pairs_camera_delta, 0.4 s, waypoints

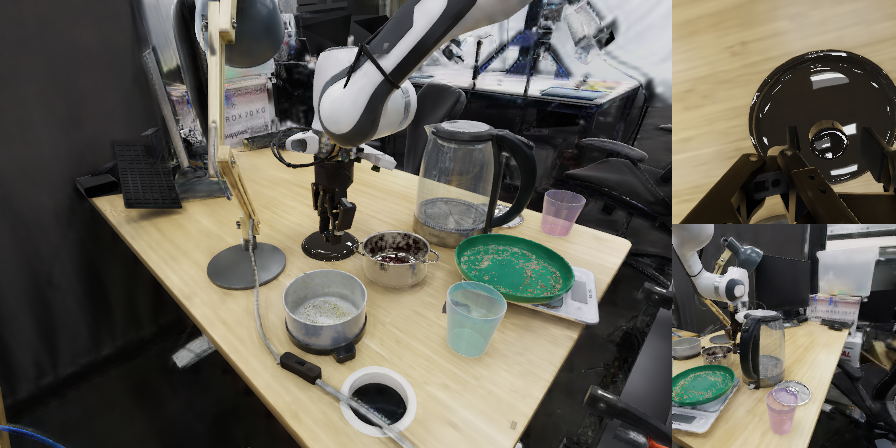R -12 21 739, -6 89 46, 48 43 -77, 49. Camera 406, -2 -87 -49

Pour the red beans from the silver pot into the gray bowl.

position x=+45 y=-53 z=-53 rotation rx=+2.9 ry=+4.5 rz=-5.6 grip=+1
